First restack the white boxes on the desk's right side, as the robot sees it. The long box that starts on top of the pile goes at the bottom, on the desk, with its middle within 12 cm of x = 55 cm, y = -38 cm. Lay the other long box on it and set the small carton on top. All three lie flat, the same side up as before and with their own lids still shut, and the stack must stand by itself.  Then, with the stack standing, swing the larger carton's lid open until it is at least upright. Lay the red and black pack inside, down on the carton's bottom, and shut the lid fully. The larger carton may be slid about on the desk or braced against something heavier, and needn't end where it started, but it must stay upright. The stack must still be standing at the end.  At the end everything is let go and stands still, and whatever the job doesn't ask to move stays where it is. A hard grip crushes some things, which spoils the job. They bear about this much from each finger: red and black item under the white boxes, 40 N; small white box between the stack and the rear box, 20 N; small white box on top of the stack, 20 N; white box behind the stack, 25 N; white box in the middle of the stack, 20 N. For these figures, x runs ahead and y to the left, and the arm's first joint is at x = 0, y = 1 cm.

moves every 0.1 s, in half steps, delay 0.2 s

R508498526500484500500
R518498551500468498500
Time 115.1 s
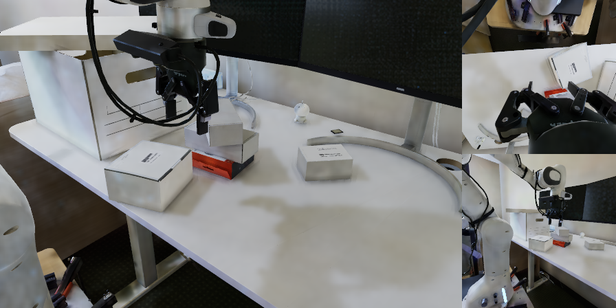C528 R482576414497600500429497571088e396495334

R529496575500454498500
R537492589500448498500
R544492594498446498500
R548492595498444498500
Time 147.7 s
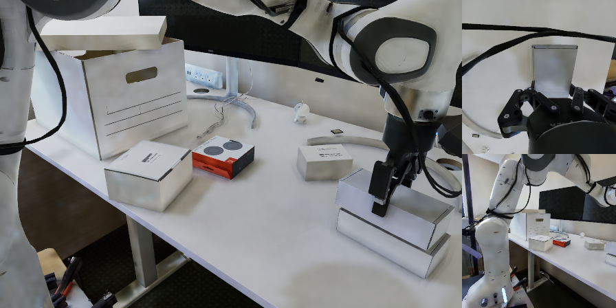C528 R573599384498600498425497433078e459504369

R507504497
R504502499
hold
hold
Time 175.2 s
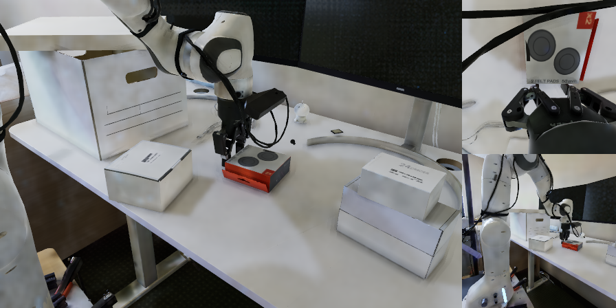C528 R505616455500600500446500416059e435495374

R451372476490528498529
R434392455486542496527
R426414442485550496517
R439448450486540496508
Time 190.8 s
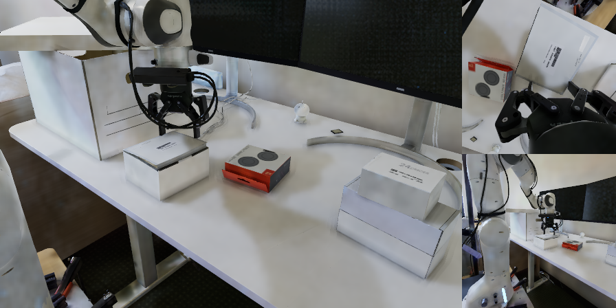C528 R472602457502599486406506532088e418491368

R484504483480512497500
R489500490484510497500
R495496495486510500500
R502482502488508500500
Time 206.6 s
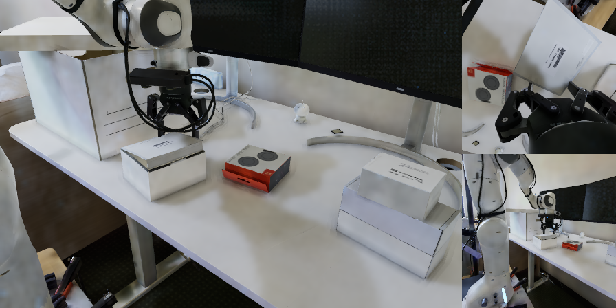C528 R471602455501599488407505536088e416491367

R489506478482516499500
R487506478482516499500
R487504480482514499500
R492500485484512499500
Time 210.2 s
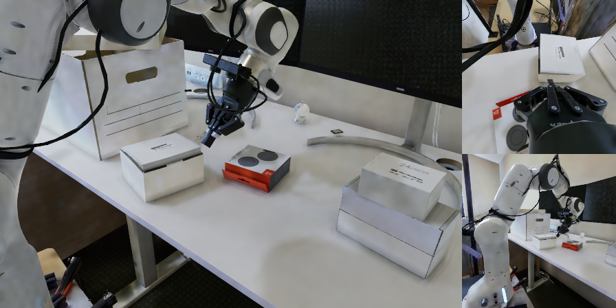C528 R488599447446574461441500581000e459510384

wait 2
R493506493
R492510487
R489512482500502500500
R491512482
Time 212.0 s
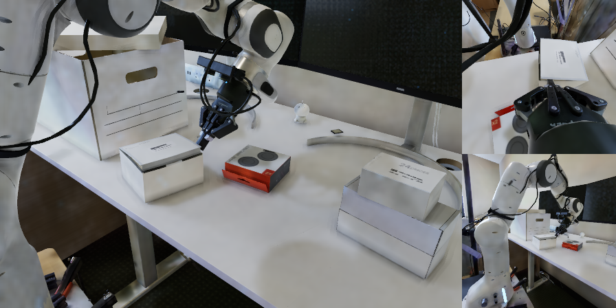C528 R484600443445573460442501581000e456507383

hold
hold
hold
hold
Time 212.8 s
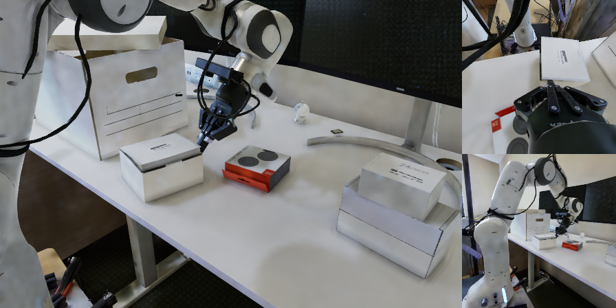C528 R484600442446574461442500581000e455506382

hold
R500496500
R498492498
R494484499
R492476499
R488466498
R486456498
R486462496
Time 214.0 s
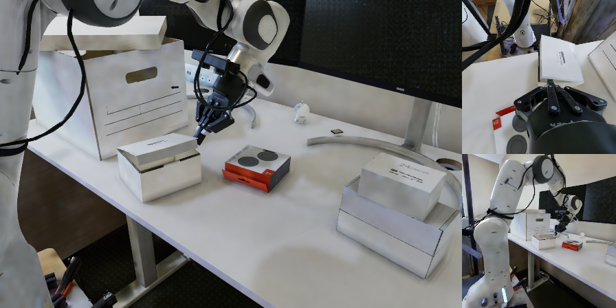C528 R482596443447575462442500581000e453504381

R495490493
R497490495
R498492498
R502494500
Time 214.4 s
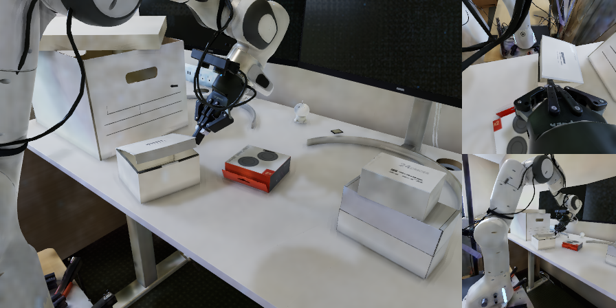C528 R482595443446575461441500581000e453504381

R502496502
R504498503
hold
hold
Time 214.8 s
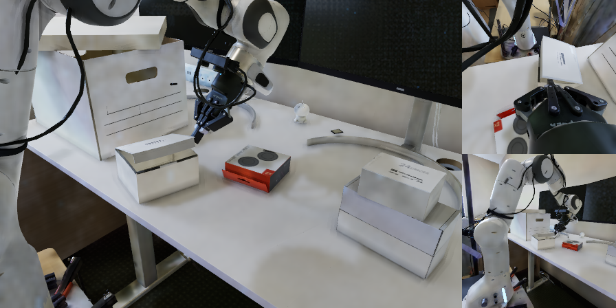C528 R481594442446574461441500581000e453504381

hold
hold
hold
R498508498500504500500
R495514493500508500500
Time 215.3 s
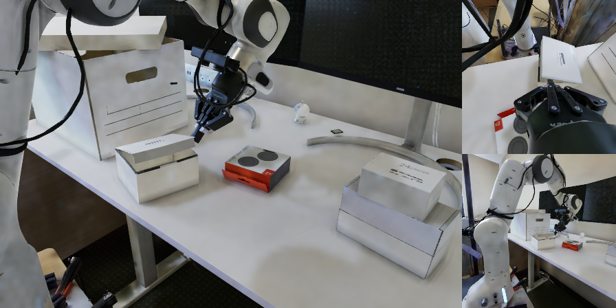C528 R482594442446574461442500581000e453504381

R493512493500506500500
R491512491
R489504494
R488496498
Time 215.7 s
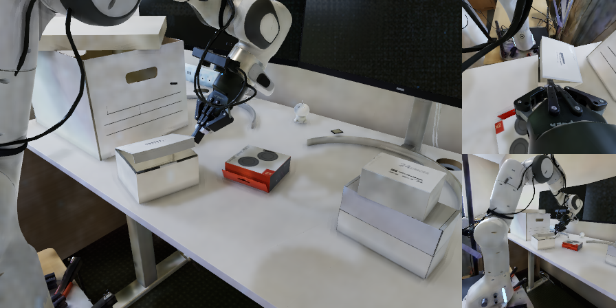C528 R482594442444574462444500583000e453504381

R486488500
R484480501
R481474505
R479472507
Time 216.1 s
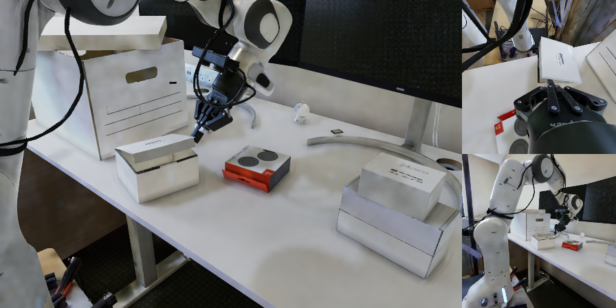C528 R481594442444574463444500583000e452504380

R481476507
R485484508
R519494509506496499500
R553502512511494498500
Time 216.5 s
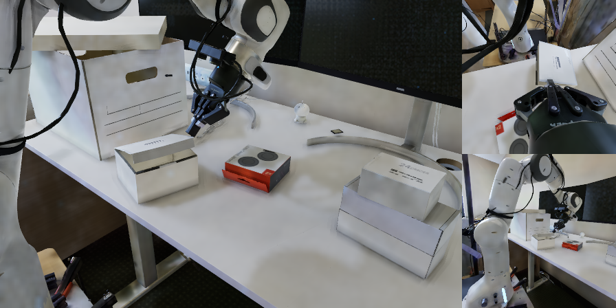C528 R479590443444574463445500583000e451503380

R553504512511494498500
R552512494523486498500
R542518476535476497500
R539522462544470493500
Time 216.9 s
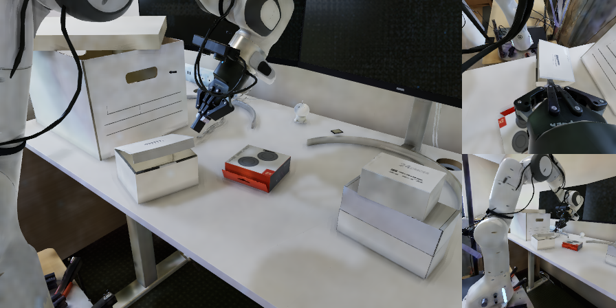C528 R483589444444576466445497584000e451503379

R530520450550470490500
R519516442552470490500
R514514439553470488500
R504516438553470488500
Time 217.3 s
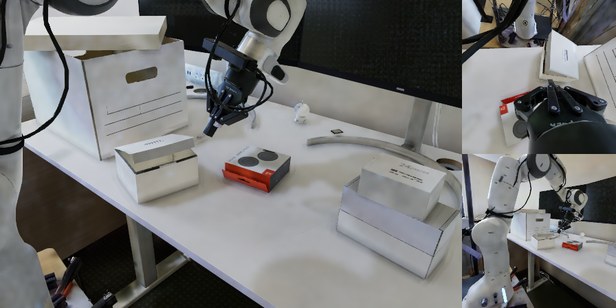C528 R490590441448582476437482575000e448500375

R495518441553470486500
R475520441553468486500
R460520443553468486500
R442518442551470484500
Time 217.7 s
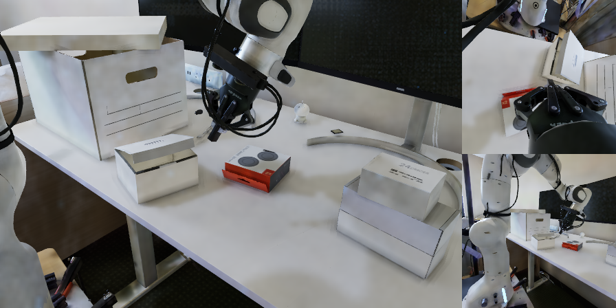C528 R492591435452587492428466560000e437495369

R434518443551470484500
R428518442551472482500
R428518442551472482500
R428520442552472480500
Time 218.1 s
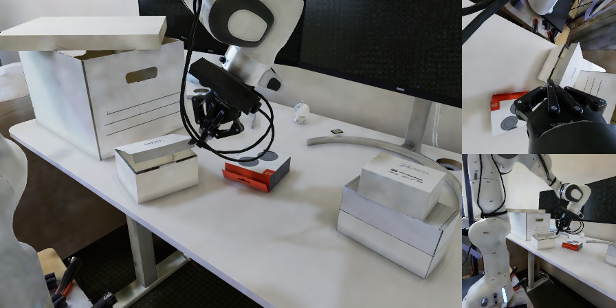C528 R485591430453588508420454539000e422491363

R428520444552472480500
R437520466541478482500
R446520483531484483500
R459520506519488485500
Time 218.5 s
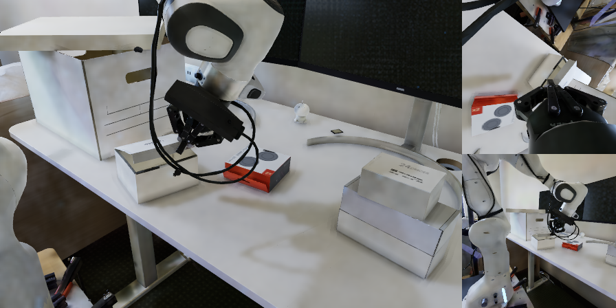C528 R475591423454585525416449517000e406491357

R467522519510492487500
R476504525506494489500
R482486523504496490500
R481464529502496490500
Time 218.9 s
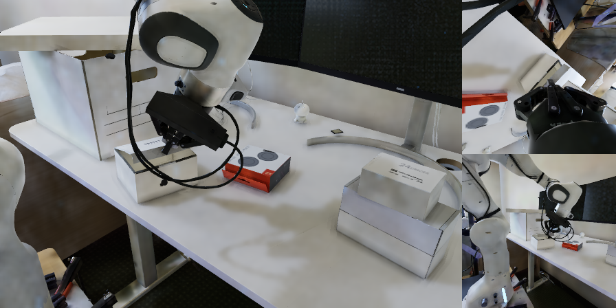C528 R468591425455584531414450509000e397492354

R476444535499498492500
R466432549497498493500
R456428560497498495500
R451440567
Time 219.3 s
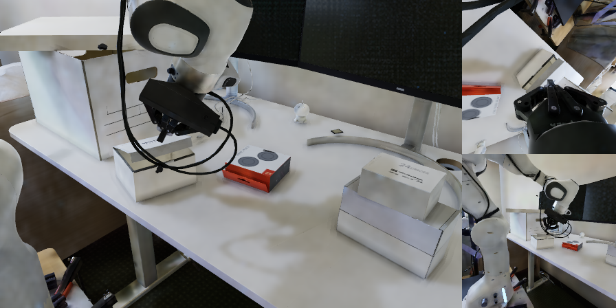C528 R465585430456584533413452507000e394493352

R451452569
R461470555
R463482555
R463492555
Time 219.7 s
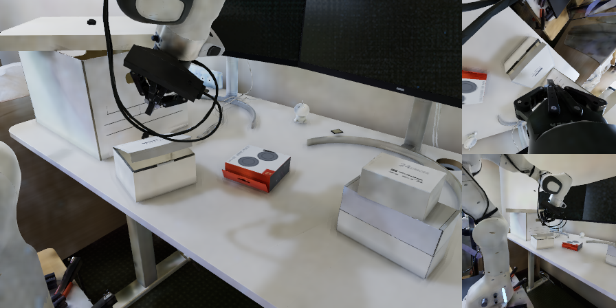C528 R458574440457584532412453506000e391494350

R465496555
R477502541
R486508538
R492512535
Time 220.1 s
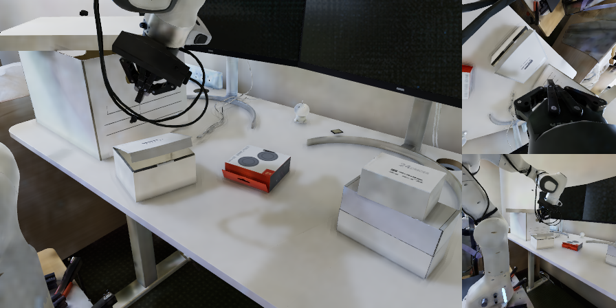C528 R451571447456584532412452506000e390495350

R494516538
R494518536
R497518532
R497516530
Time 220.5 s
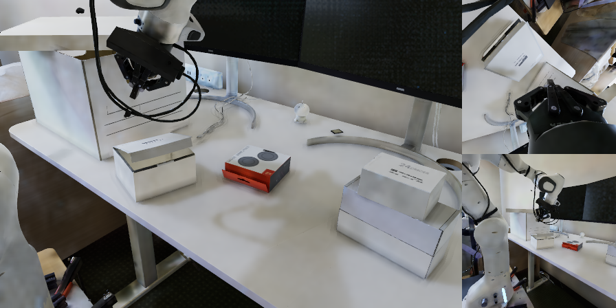C528 R448570451456584531413452506000e390495351

R500516528
R500516528499502494500
R500516528499502494500
R502516523
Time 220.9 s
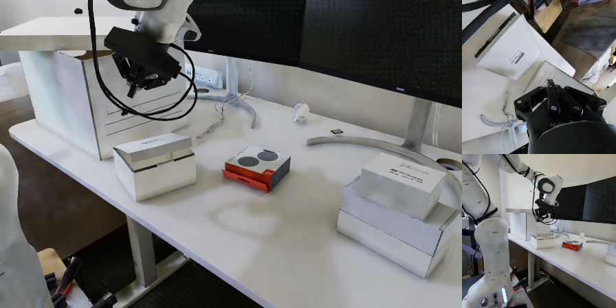C528 R446571454456584531413452506000e391494351

R507514517
R510514514e514496500
R510514512
R510514512
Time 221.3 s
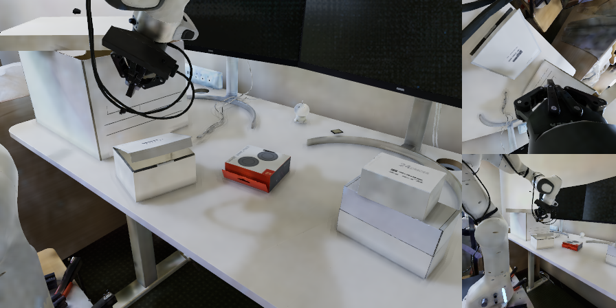C528 R445571456456584531412452507000e391494351

R511514508
R512512504
R508510499
R507506497
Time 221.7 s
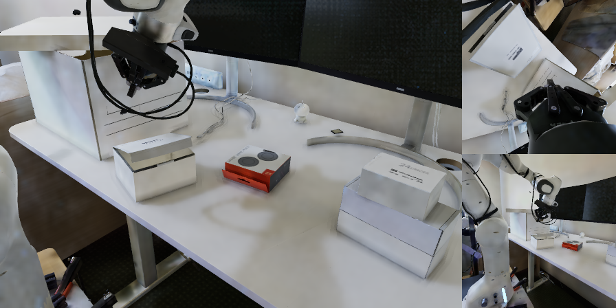C528 R445572457457585532412453507000e392494351

R503504496
R501500496
hold
hold
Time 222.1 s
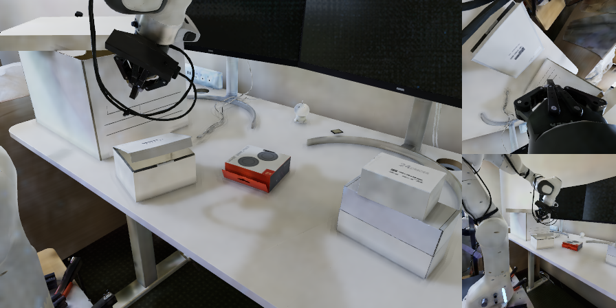C528 R446573458458585531412454507000e393494351

hold
R519506493488506502500
R538514490473512506500
R553520488462516508500
R562522492455518513500
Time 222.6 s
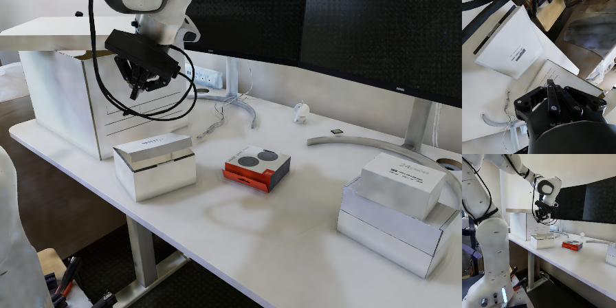C528 R447573456459587529411455510000e394493352

R564524492453518517500
R561524496452516519500
R561522496452516519500
R559520495452518519500
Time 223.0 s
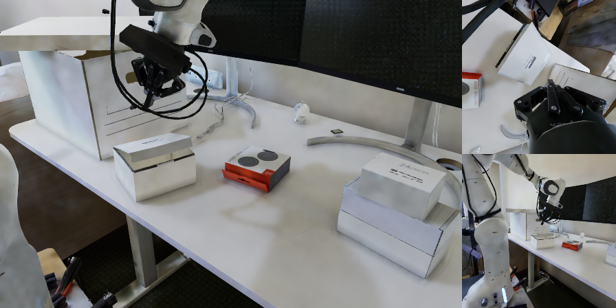C528 R456577453460590515414457529000e403492358

R559516495450518518500
R559514495450518518500
R559514495452518519500
R559514497452518519500
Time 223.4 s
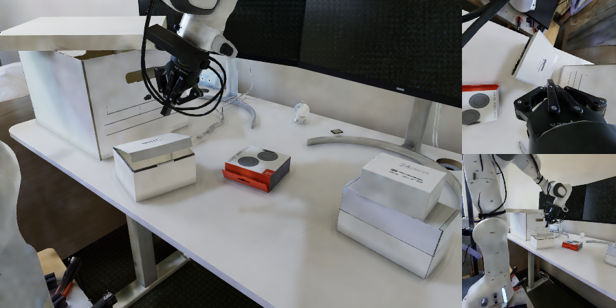C528 R466582451456590497420463548000e420491366

R559512495452518519500
R559512495452520519500
R555512497452520519500
R549514498452520519500
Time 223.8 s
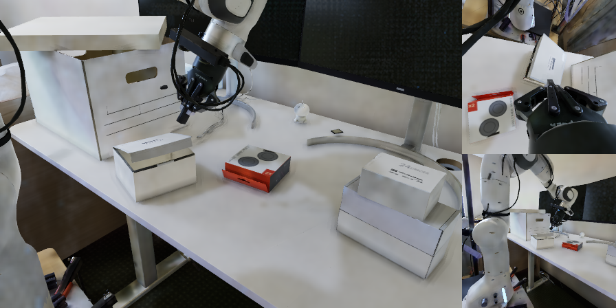C528 R475586449451585481428473564000e437496373

R532508501467512515500
R522510501469512515500
R513510496470510513500
R509508493470510511500
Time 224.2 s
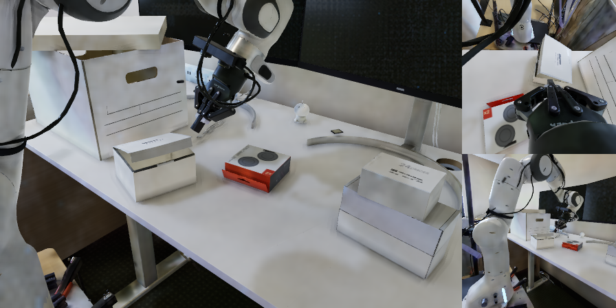C528 R482591447444577469436483575000e452503379

R505506495474508512500
R503504494478508511500
R501502494480506511500
R501500494482506509500
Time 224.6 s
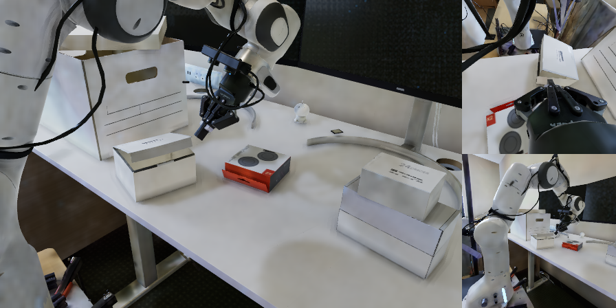C528 R484595446440570462441492580000e459509384

R501498494482506509500
R499498494484506510500
R499492494489504508500
R499488496493502507500
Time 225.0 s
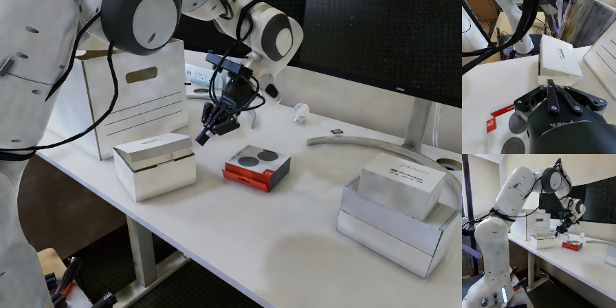C528 R484598446437565459444499583000e462513386

R499482496497500508500
R499478496497498506500
R499478496499498506500
R499480496499498506500
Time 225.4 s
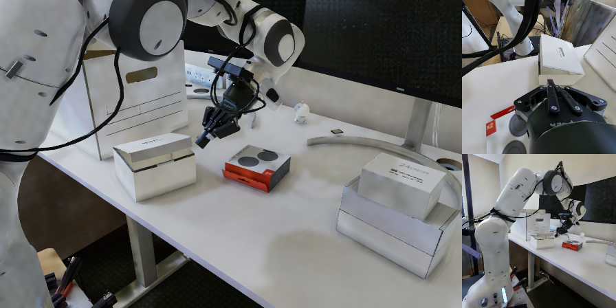C528 R484599445436564458446501584000e464515387

R498484498
R498490500
R498496500
hold
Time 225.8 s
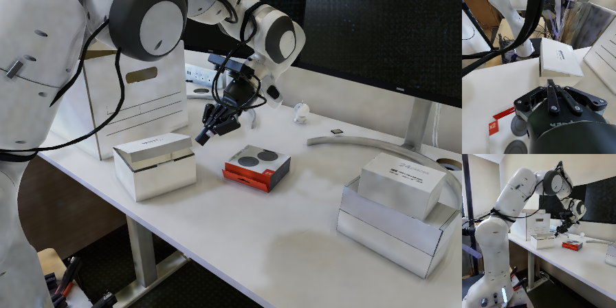C528 R484597445435562456445501584000e464515388

hold
hold
hold
hold
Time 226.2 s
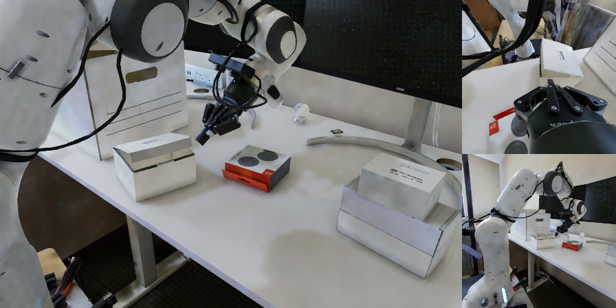C528 R484596445435562456445501584000e464515388

hold
hold
hold
hold
R489502492500502500500
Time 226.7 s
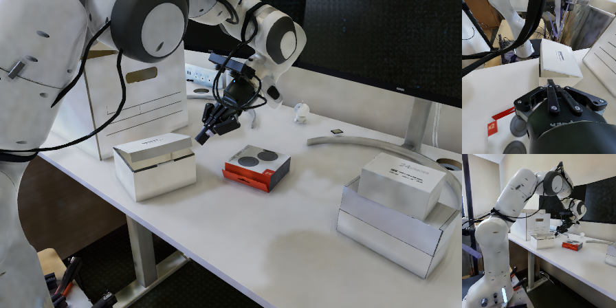C528 R484596445434562457445500583000e464515388

R476506484
R469508479
R464508472
R468506473
R472506475503504494500
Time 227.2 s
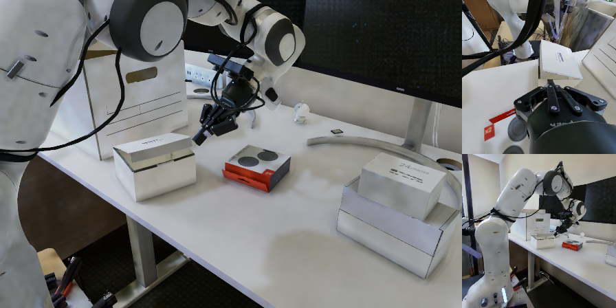C528 R482597444433560456445499584000e464515387

R479502480503504494500
R482500483503504494500
R486494488503502494500
R487492492503502494500
